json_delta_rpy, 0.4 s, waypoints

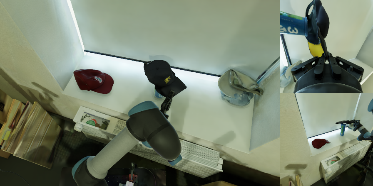R 514 -328 273, 79 -42 46, -36 30 88, 6. Camera 12 -168 1257, 46 1 -89, 1 -100 0

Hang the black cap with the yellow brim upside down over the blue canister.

{"arm": {"position": {"x": -0.3, "y": -2.8, "z": -47.3}, "rotation": {"roll": 0.0, "pitch": -0.7, "yaw": 0.0}, "grip": 0.00}}
